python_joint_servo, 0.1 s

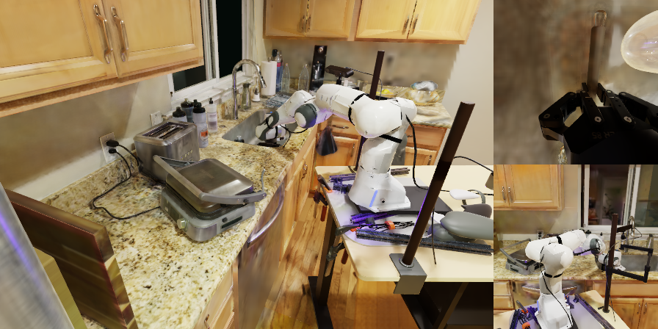R joints -54 86 -15 -49 20 131 42, 333 -649 -200, -3 3 -100, 93 -36 -4, 20. Camera 455 896 639, 2 -88 -48, -100 -2 0
arm.servo_j([-0.951, 1.504, -0.254, -0.859, 0.350, 2.293, 0.736])
arm.gripper.move(0.020)

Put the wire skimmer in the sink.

arm.servo_j([-0.959, 1.551, -0.254, -0.799, 0.348, 2.277, 0.755])
arm.gripper.move(0.000)
